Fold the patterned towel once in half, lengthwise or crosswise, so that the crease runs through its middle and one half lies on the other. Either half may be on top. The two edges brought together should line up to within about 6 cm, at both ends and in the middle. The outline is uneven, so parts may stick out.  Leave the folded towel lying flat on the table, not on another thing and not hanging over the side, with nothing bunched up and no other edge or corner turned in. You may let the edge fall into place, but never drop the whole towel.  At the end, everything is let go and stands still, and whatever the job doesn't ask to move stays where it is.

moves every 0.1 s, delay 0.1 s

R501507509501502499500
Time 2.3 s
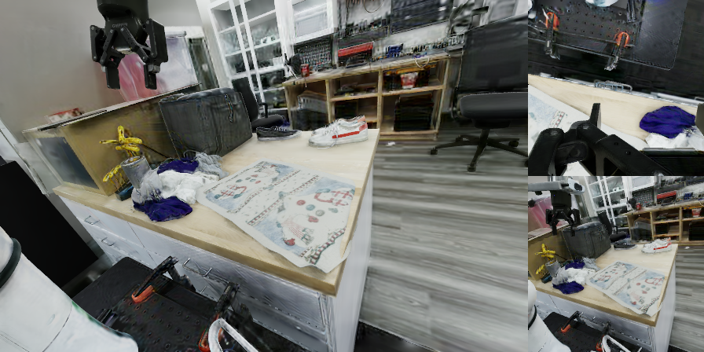C528 R437500356474594476407483532087e409426263

R501515518501504498500
R503529534502507496490
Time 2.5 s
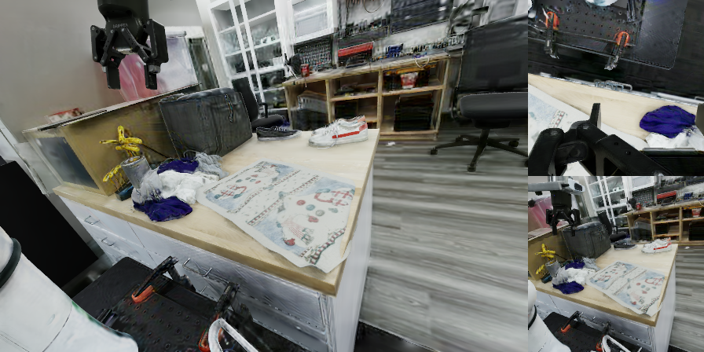C528 R438501357475594476407483532087e409426263

R502539547503510494490
R501549559503512493484
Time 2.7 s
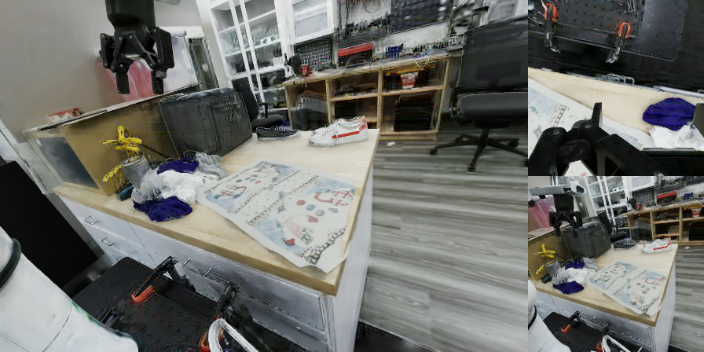C528 R439504361476595479407485535081e409425266

R500554566504514493492
R500557570504515493486
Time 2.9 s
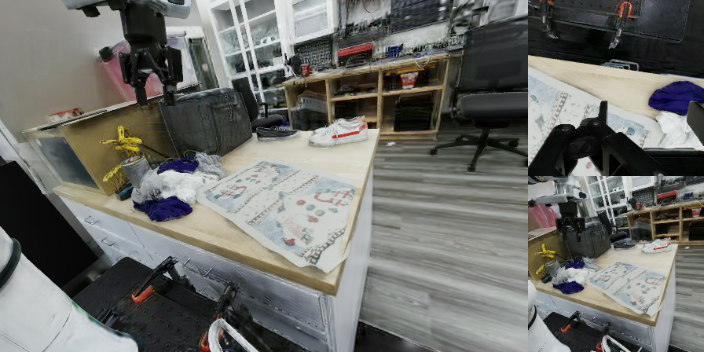C528 R440512369480596482409488539071e411425271

R501557571504515494492
R501557571504515494486
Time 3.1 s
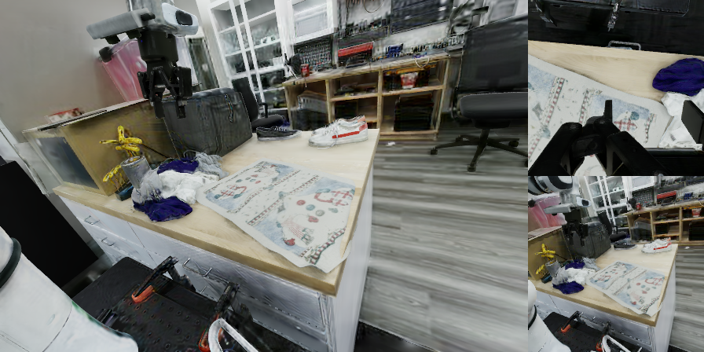C528 R440520379483598486411491545063e413424278

R502555572504515494492
R503553574504515493486
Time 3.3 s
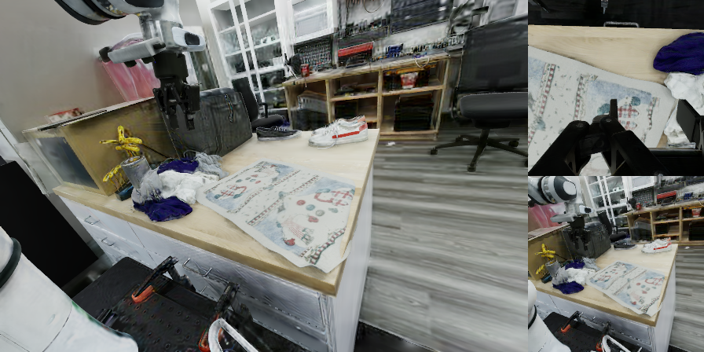C528 R441529389485598490414493551055e416424287

R505553575504515492492
R507554575504515491486
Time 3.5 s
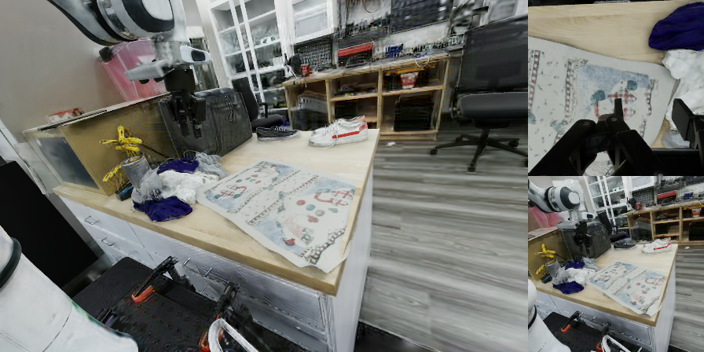C528 R441538399488599493418494557047e419425296

R507556575504515491492
R507558573504514492487
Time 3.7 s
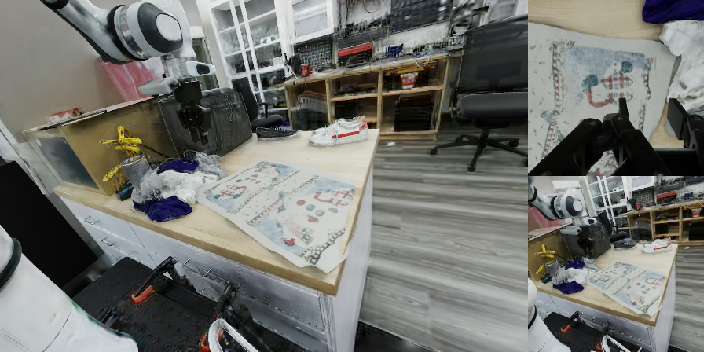C528 R442546409492600497422496563039e422428305

R507560572503513492494
R507559566502509494500
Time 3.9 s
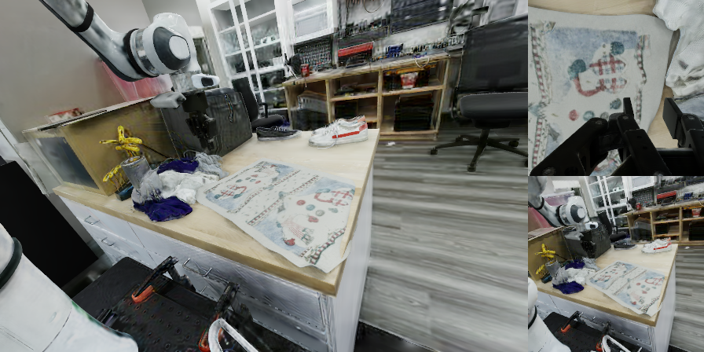C528 R442554418495600499427497568031e424432315

R507558560501506496500
R508551551501503498500
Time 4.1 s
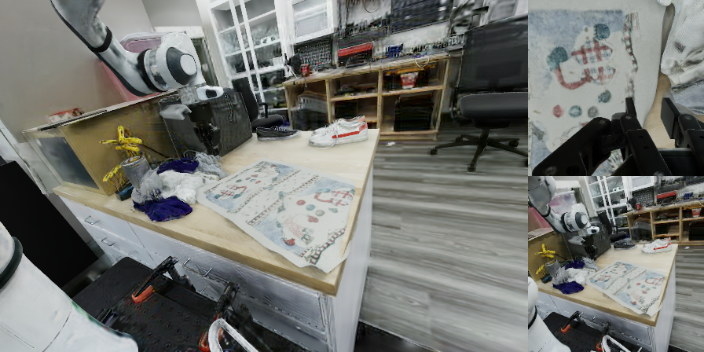C528 R442563426498600500430498571030e427437324

R509545544500502498500
R509533535
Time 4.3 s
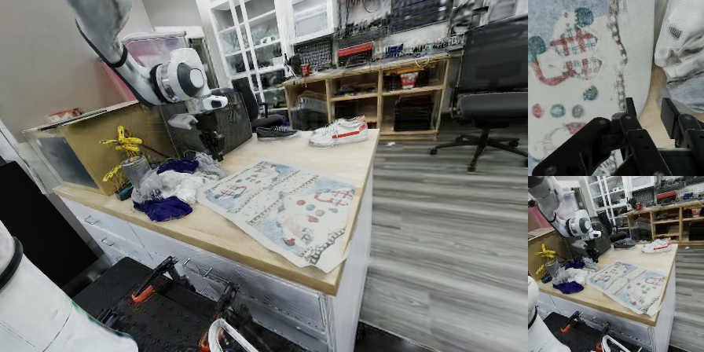C528 R442571432498600500430498572030e429443331

R508524529
R506513521
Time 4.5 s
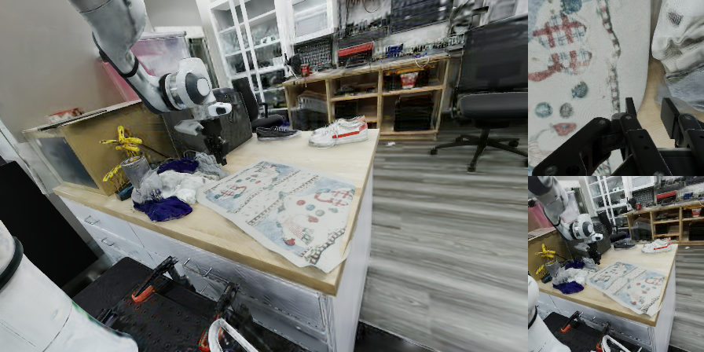C528 R443577436497600500431498572030e430447336

R505505514
R505500509
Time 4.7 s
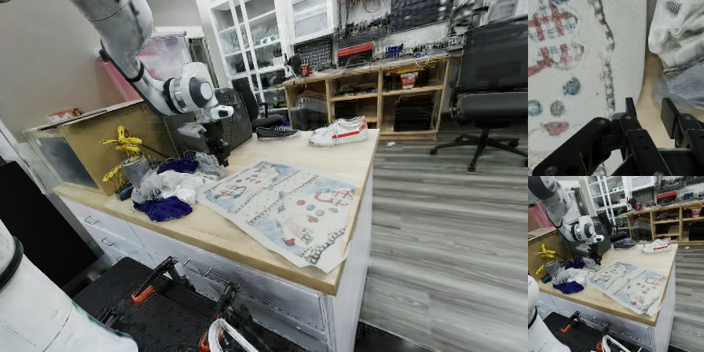C528 R444579439497600500431498572030e430450339

R504498506
R504498505
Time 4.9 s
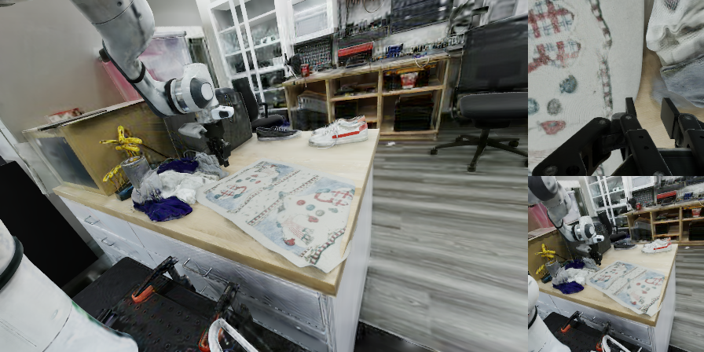C528 R444580440497600500431498572030e430451339

R504499504
R503499503
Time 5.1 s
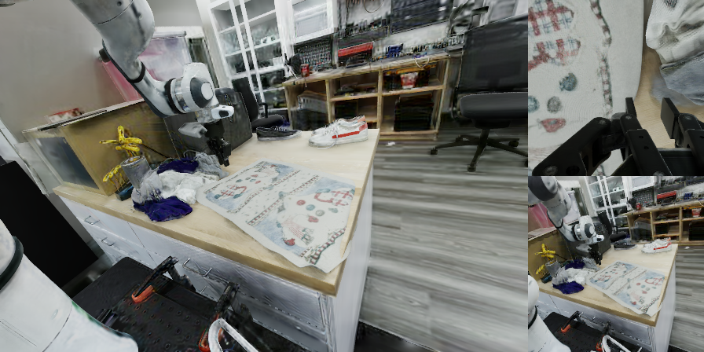C528 R444579440498600500431499572030e430451340

R502500502
hold
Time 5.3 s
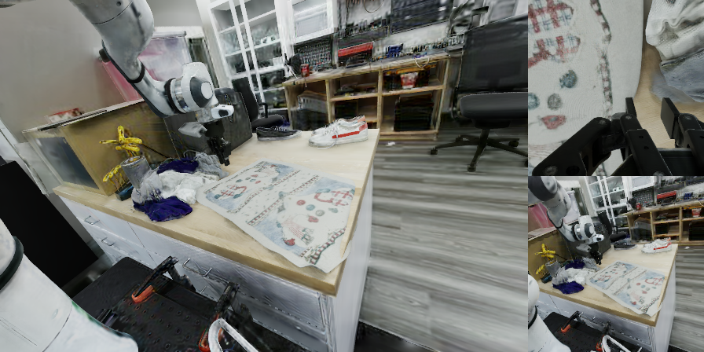C528 R444579441499600501431499572030e430451340

hold
hold
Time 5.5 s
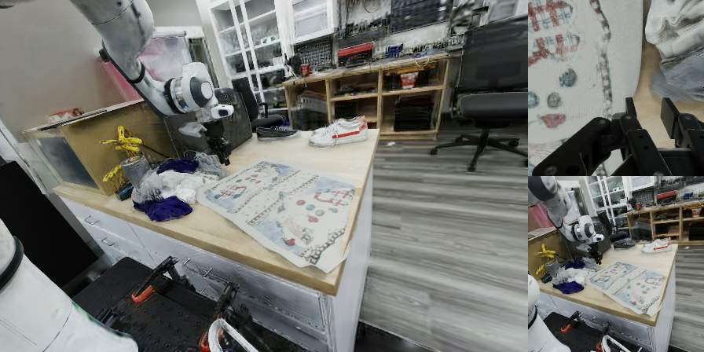C528 R445579441500600501431499573030e430451340

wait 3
R502511500
R505522501
R506531502
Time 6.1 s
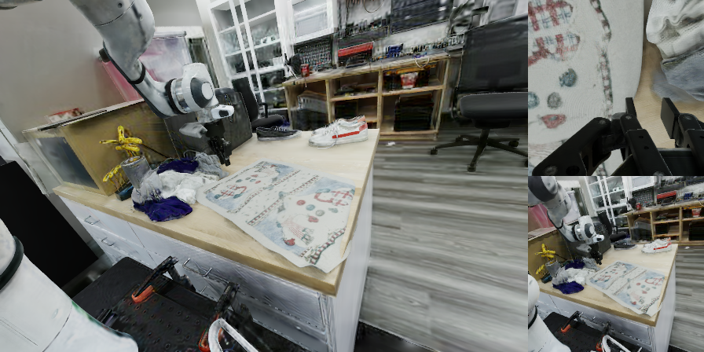C528 R445580441500600500431500573030e430451340

R506536504
R504532505
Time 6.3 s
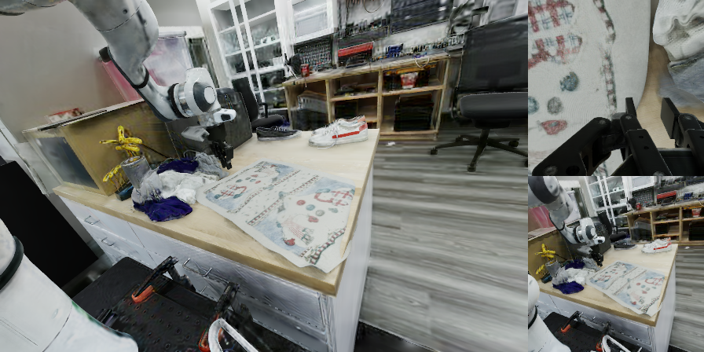C528 R446584440500600499431501573030e431453342

R502526505
R501515505502500500470
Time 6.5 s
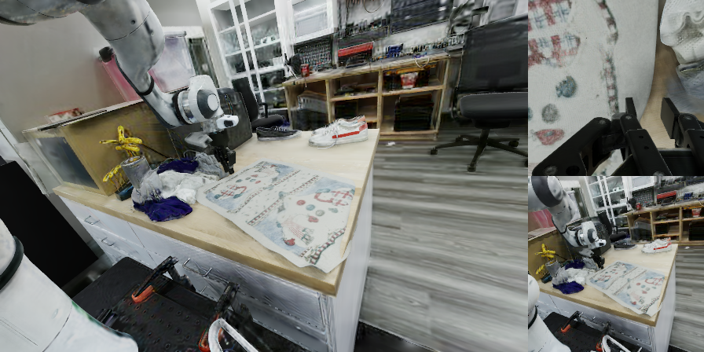C528 R446590440500600499432501573030e431456344

R501506505502500500470
R500501505502500500473
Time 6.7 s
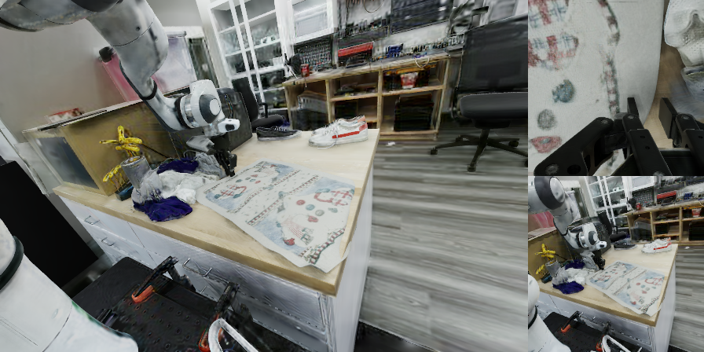C528 R447592440500600499432501573021e432458345

R499501504502500500483
R499502502502500500490
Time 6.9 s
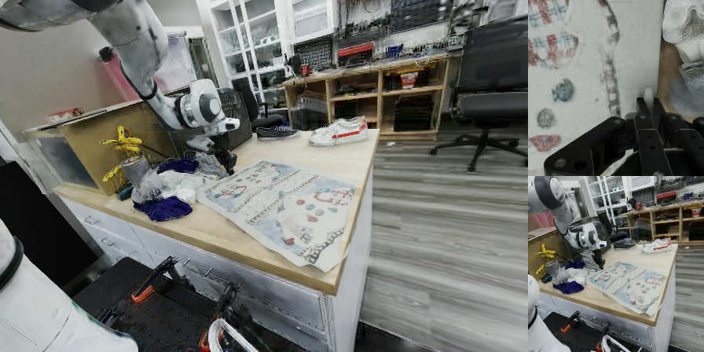C528 R447592441500600499432501573009e431458345

R500502502502500500490
R500502501502500500490
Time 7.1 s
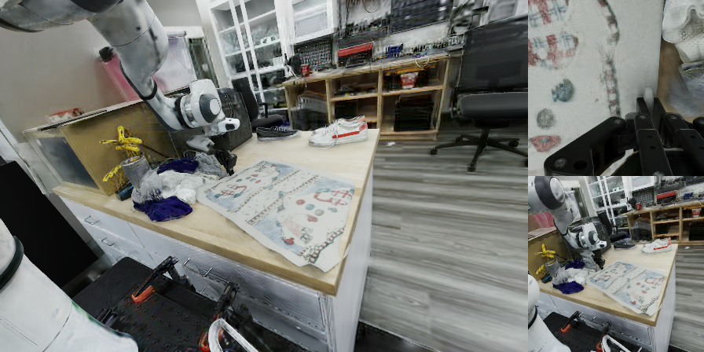C528 R447592441500600500432500573009e431458345

hold
hold
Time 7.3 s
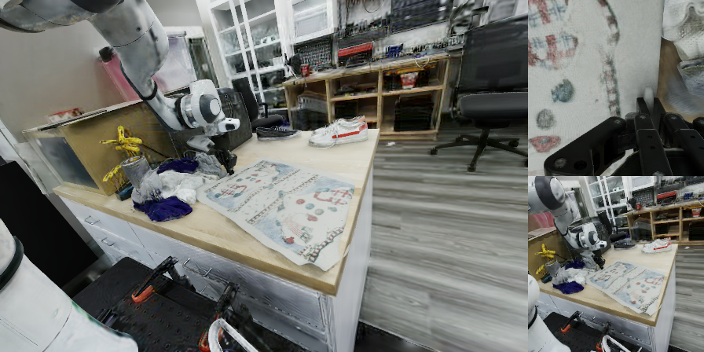C528 R447592442500600500432500573009e432458345

R499501498
R499500498
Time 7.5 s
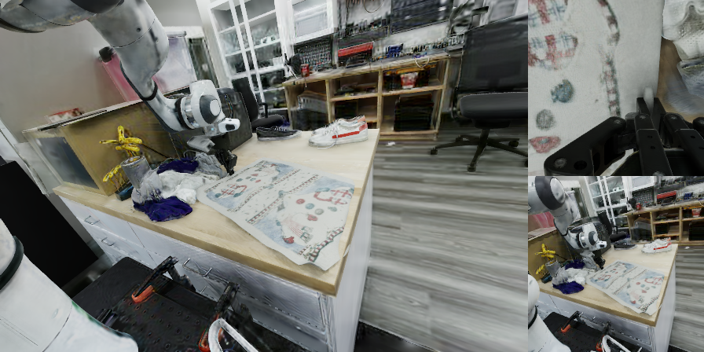C528 R447592442500600501432499573009e432458345

R499500498
R499500498
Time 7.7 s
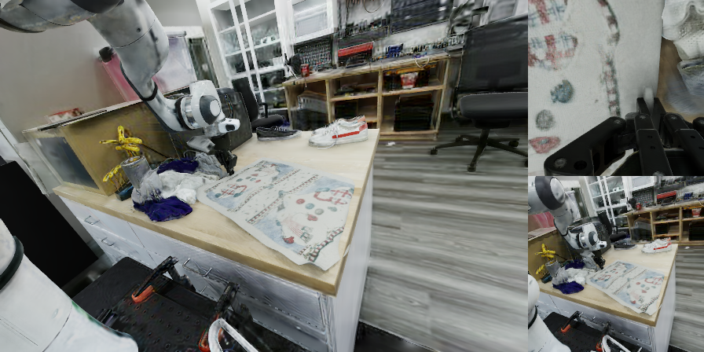C528 R447592442500600501432499573009e432458345

R499500498
R499499498
R499499498
R499499498
R499499498
R499499498
R499499498
R499499498
R500499498
R500499498
hold
R501493497
R503487495
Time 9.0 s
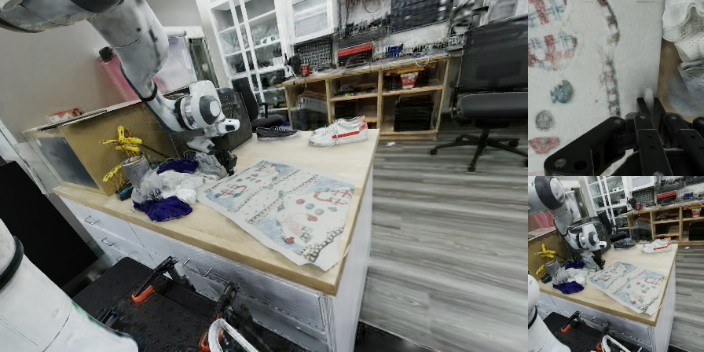C528 R447593442500600501431499573009e431458345

R506476493
R509467492
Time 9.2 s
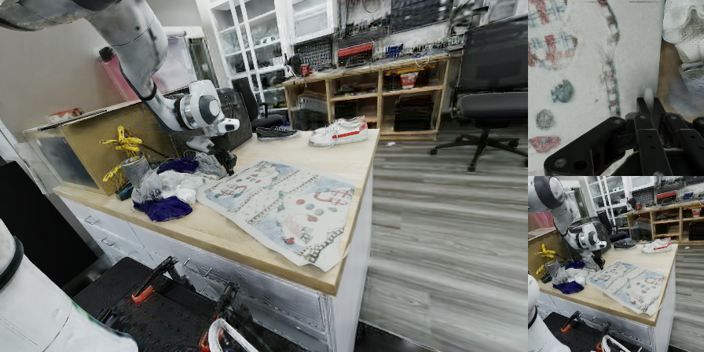C528 R447592441500600501432499573009e431457345

R510453492
R509443492
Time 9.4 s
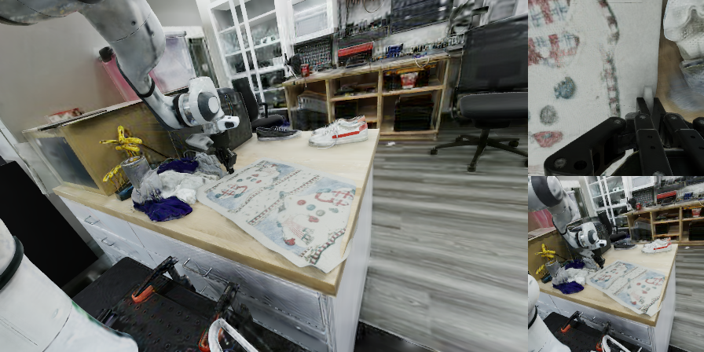C528 R448587440501600502432499573009e431454342

R507432494
R504425496
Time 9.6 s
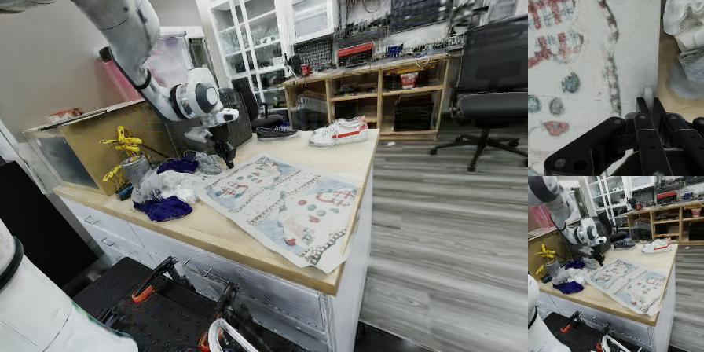C528 R449581440501600502432500574009e431451340

R501420499499498502490
R500417500499498503490
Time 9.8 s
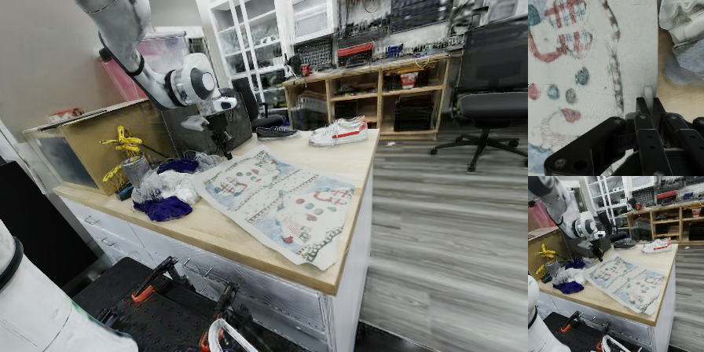C528 R450571439502600501433500574009e430447336

R499416502499498503490
R499416505499498503490
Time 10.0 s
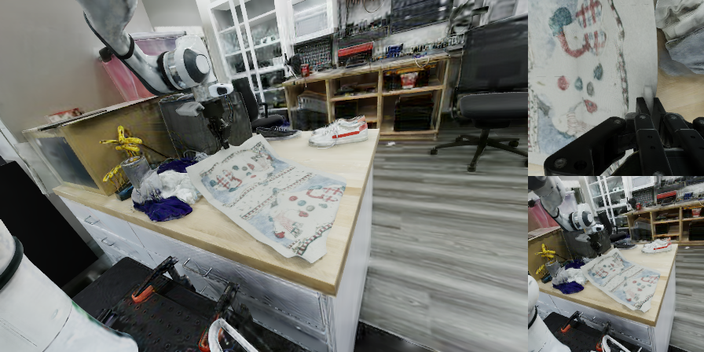C528 R451559439502600501433501574009e428443331

R499421506500498503490
R499426508500498503490
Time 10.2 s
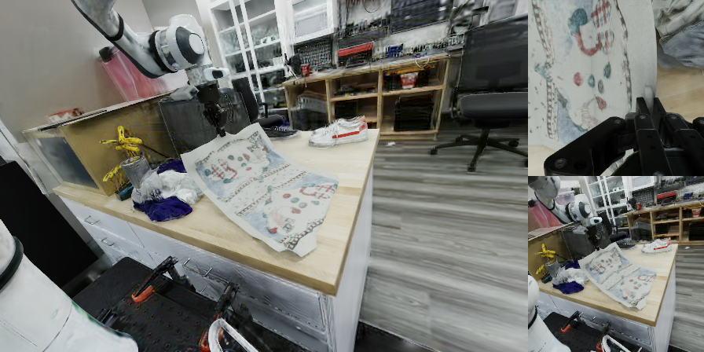C528 R451547439502600501433501574009e427439327

R498440508500497503490
R498453507500497503490
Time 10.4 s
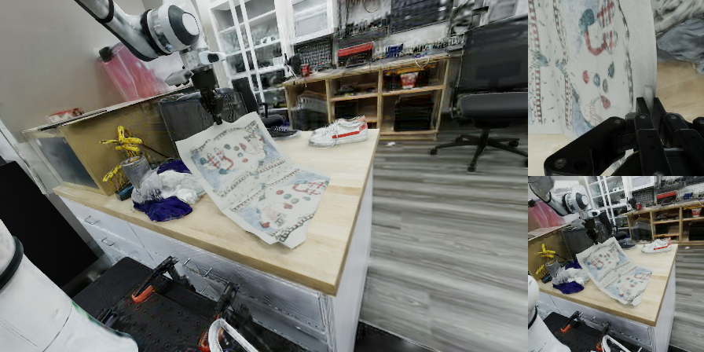C528 R451537439502600501433500574009e427437325

R498471507499497503490
R498484506499498503490
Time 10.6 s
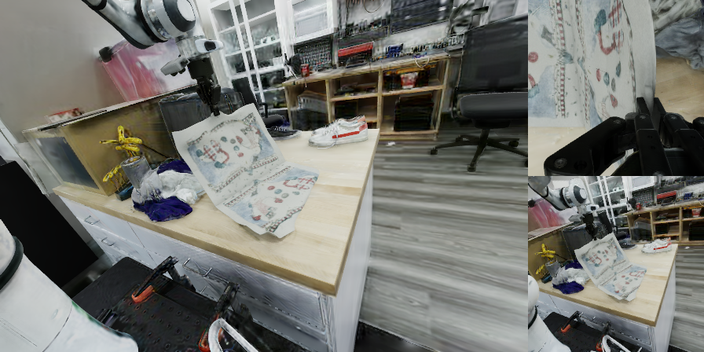C528 R451530439502600501433500574009e426436323

R498491506499498503490
R498494507500498502490
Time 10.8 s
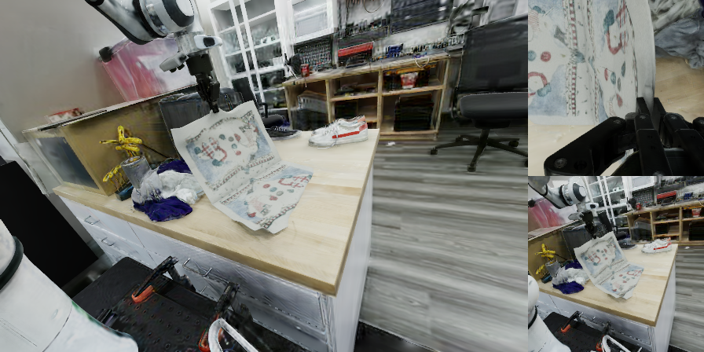C528 R451529439502600501433500574009e426436323

R498494507500498502490
R498494507500498502490
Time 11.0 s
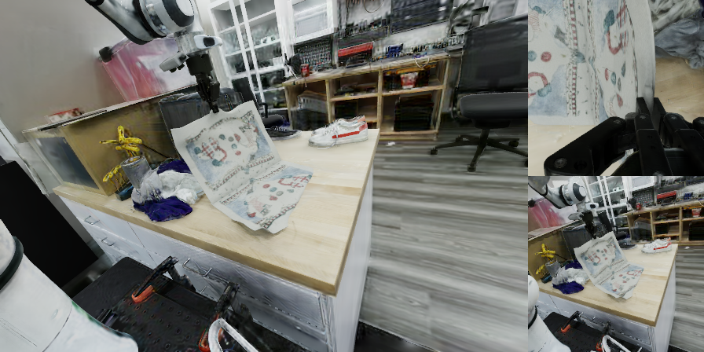C528 R451529439502600501433500574009e426436323

R498495506500498502490
R500497506
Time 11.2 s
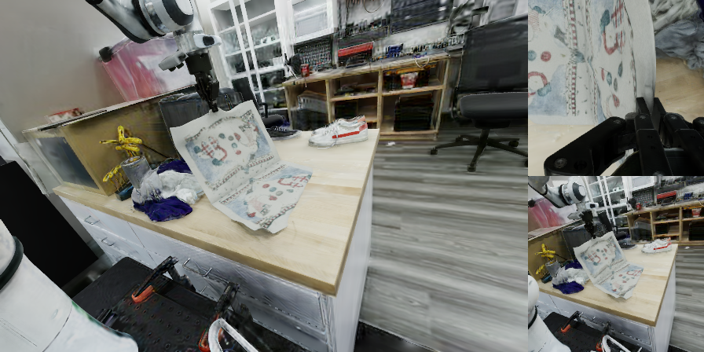C528 R451528439501600501432500574009e426436323

R501500505
R502502503
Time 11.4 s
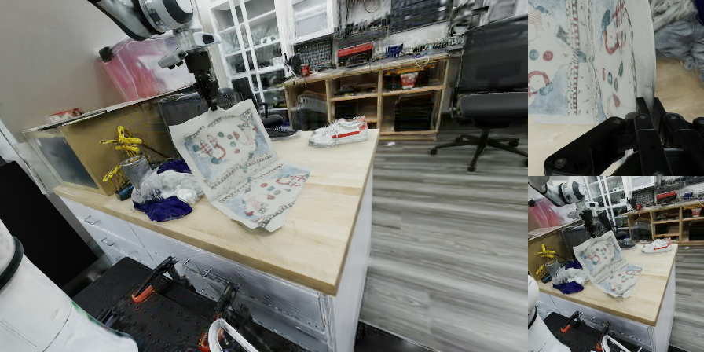C528 R450527440500600501432499573009e426436323

R501502502
hold
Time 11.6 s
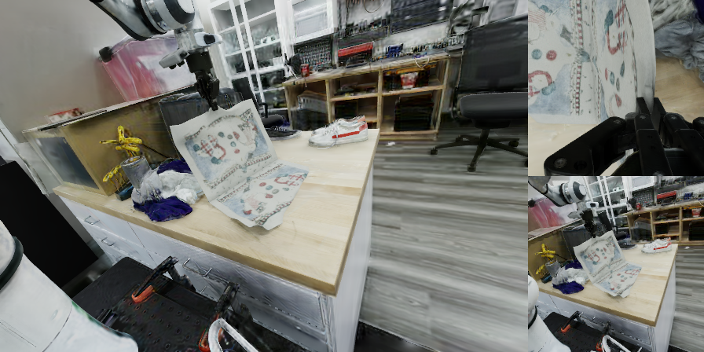C528 R451527441500600501431499573009e427437324

hold
hold
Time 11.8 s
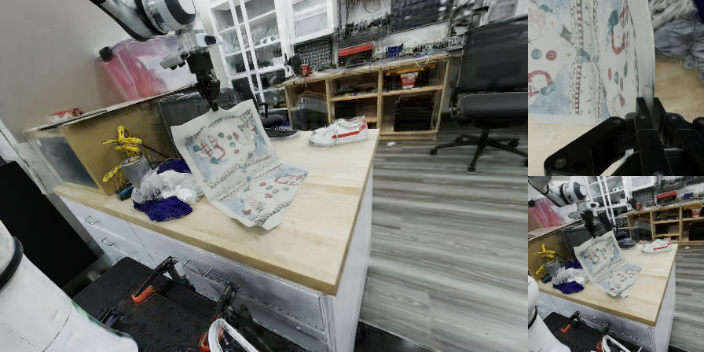C528 R451528441500600501431499573009e427437324

R499499498
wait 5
R507496491
R513494484501500501490
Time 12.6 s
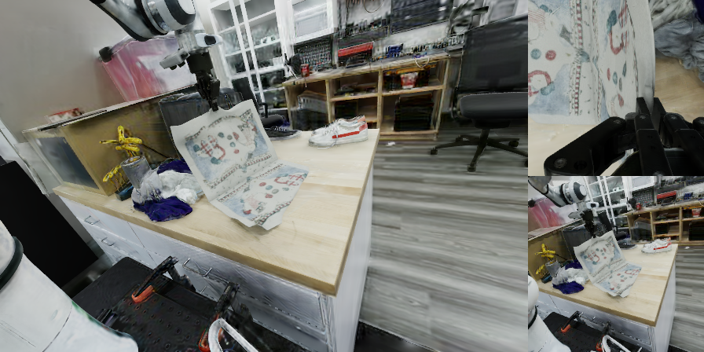C528 R451527441500600501431499573009e427437324

R526490470502500502490
R536487458503500503490
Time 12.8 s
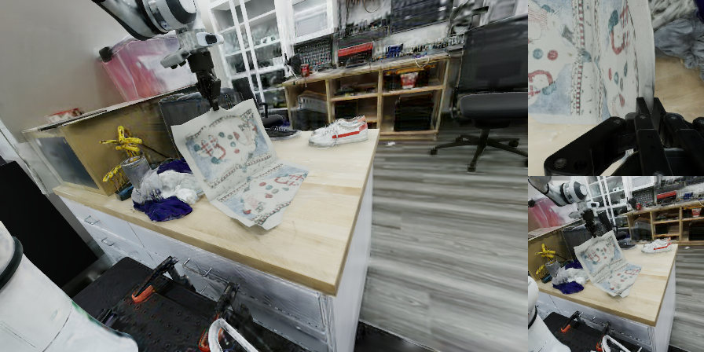C528 R452527440499600501432499573009e427437323

R545490446505500504490
R550495439507500505490
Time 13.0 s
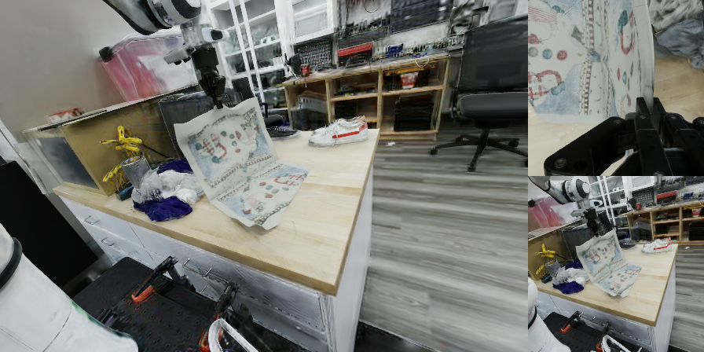C528 R458525435497600501432497573009e428435320

R552505436508500505490
R551513436509500504490
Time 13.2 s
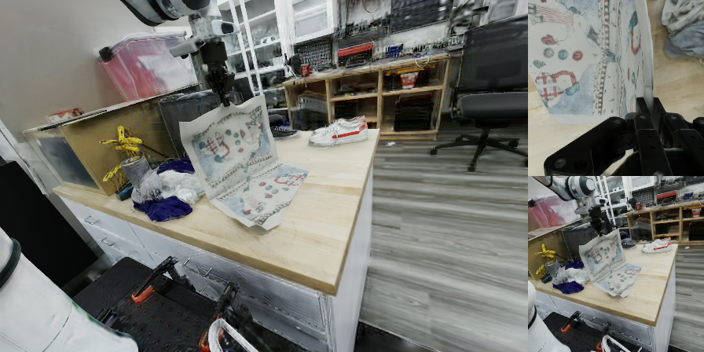C528 R466524427493600503432493573009e429432314

R548525439509500504490
R545533442509500504490
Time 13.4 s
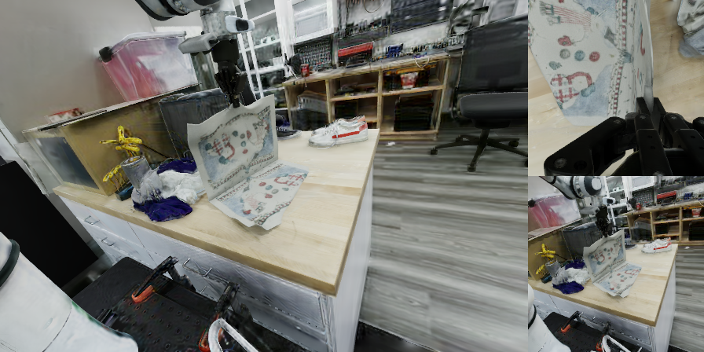C528 R475526418490599506432489573009e429430308

R543540446509500504490
R542544448509500504490
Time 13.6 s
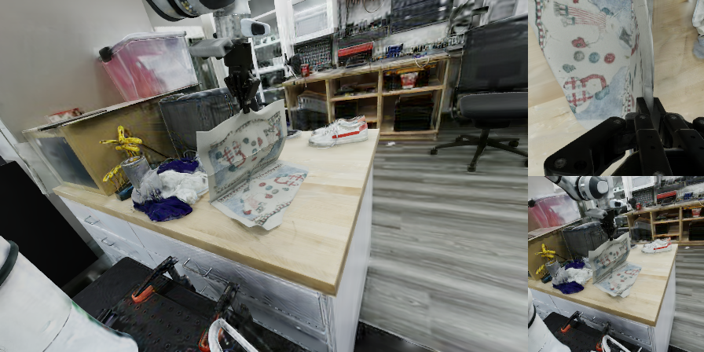C528 R482531409487599510433484572009e430429305

R541548452510500504490
R540551454510500503490
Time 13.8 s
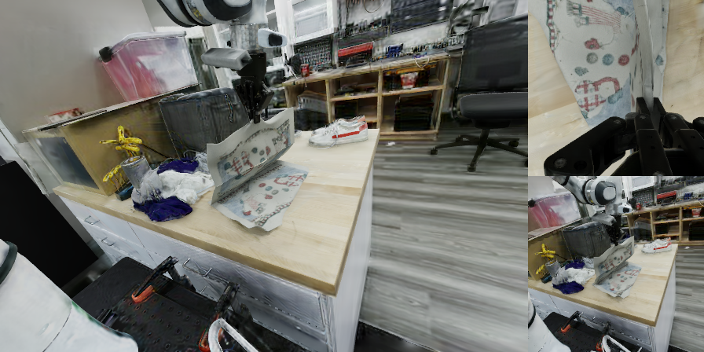C528 R488537401483598513434478572009e431429303

R540555458509500503490
R540560461508500503490
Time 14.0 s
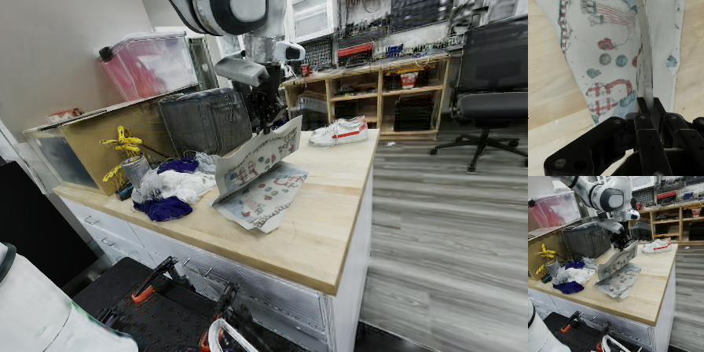C528 R493544394479596518434473570009e434429302

R540564464508501503490
R540566467507501503490
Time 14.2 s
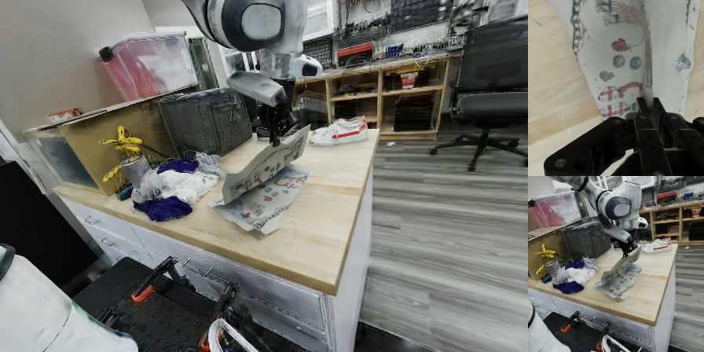C528 R498552388476594522436467569009e437430303

R537565470506501502490
R535562474506500501490
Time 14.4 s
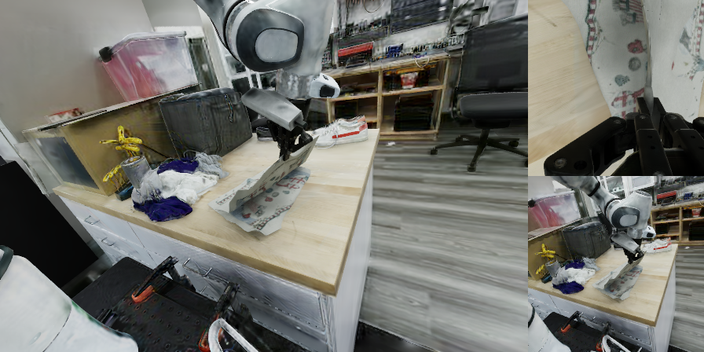C528 R503561382473593526437462568009e442432306

R530557481504500500490
R527552486503500499490
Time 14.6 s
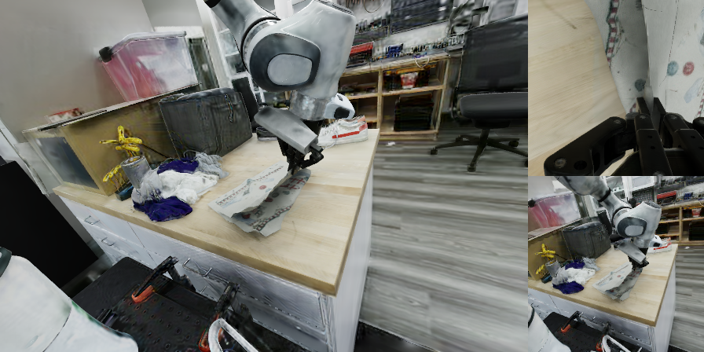C528 R506570377470591529438459567009e447435308

R523546491
R520542494501500498491
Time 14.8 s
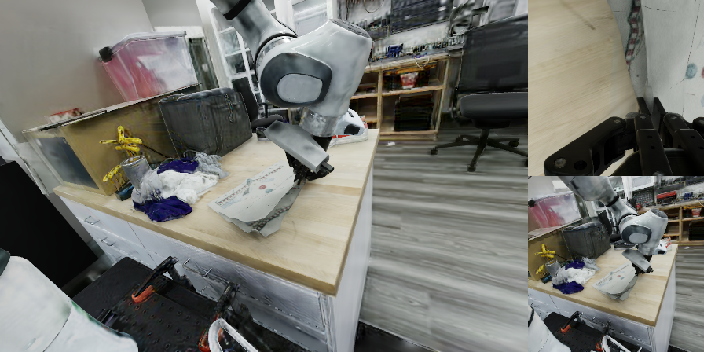C528 R509577375469590530439457566009e451438310

R518534497
R516528498501501497491
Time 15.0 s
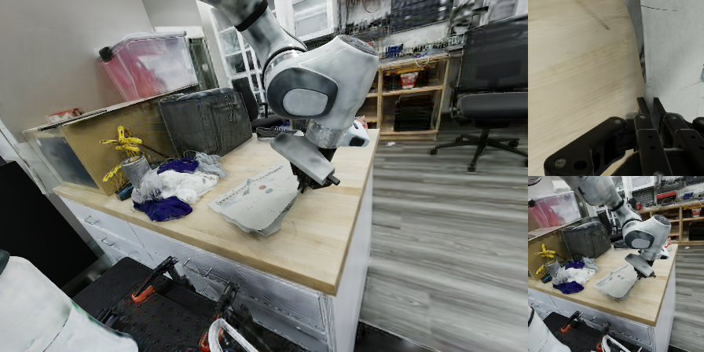C528 R510582374468590531439456566009e454441312

R515519499501501497491
R513513500500501496491
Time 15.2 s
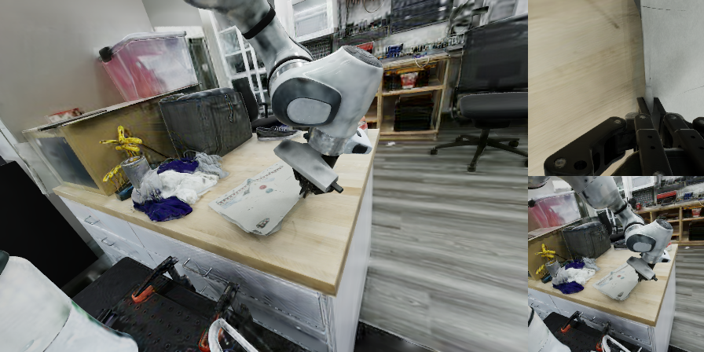C528 R511585373467589531439455565009e456443313

R512508500500501496491
R511506500500501496491
